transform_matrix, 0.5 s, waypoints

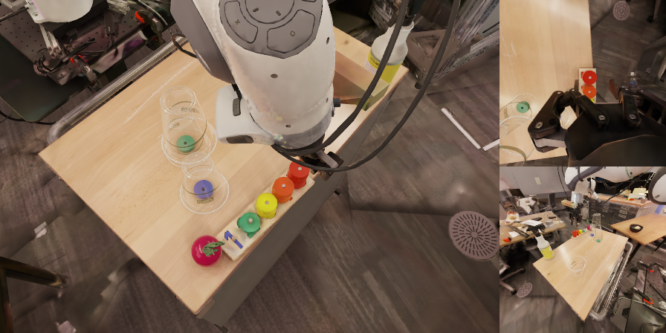R 785 -11 124, 1 29 -96, 100 -6 0, 62. Camera 897 -267 601, -30 34 -89, 74 67 1
matrix: 0.059 0.998 0.015 0.785 0.955 -0.060 0.291 -0.011 0.291 -0.003 -0.957 0.124; gripper: 0.062

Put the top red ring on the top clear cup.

matrix: 0.057 0.998 -0.005 0.786 0.998 -0.057 0.018 -0.001 0.018 -0.006 -1.000 0.103
